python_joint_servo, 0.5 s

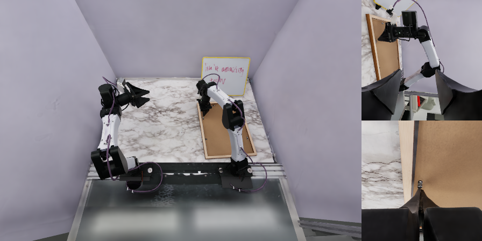R joints 23 132 114 -69 -1 12, 387 -134 45, 2 3 -100, 18 -98 -3, 0. L joints 14 71 58 -1 66 -73, 328 214 326, 61 -78 -12, 2 -13 99, 59. Camera -187 38 959, 49 -1 -87, 0 -100 1
right.servo_j([0.397, 2.310, 1.985, -1.208, -0.012, 0.203])
right.gripper.move(0.000)
left.servo_j([0.241, 1.247, 1.011, -0.012, 1.145, -1.278])
left.gripper.move(0.059)

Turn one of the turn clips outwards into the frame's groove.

right.servo_j([0.375, 2.293, 1.975, -1.217, 0.010, 0.166])
left.gripper.move(0.060)
